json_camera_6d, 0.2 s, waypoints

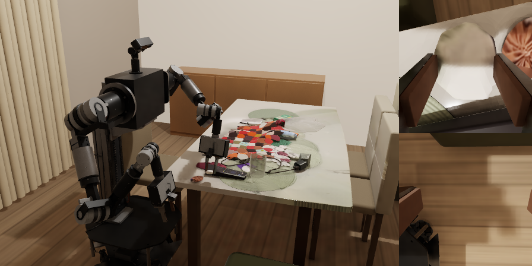R -128 337 1470, 20 94 29, -35 34 -87, 74. L 54 185 1746, -14 99 9, -87 -17 47, 39. Camera 839, 0 -94 -34
{"right": {"position": [-0.128, 0.337, 1.470], "rotation": [0.915, -0.078, -0.395, -0.348, 0.343, -0.873], "gripper": 0.074}, "left": {"position": [0.054, 0.185, 1.746], "rotation": [-0.478, 0.010, -0.879, -0.867, -0.169, 0.469], "gripper": 0.039}}

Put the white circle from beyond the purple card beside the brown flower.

{"right": {"position": [-0.128, 0.337, 1.470], "rotation": [0.915, -0.078, -0.395, -0.348, 0.343, -0.873], "gripper": 0.074}, "left": {"position": [0.054, 0.196, 1.750], "rotation": [-0.475, 0.011, -0.880, -0.868, -0.170, 0.467], "gripper": 0.036}}
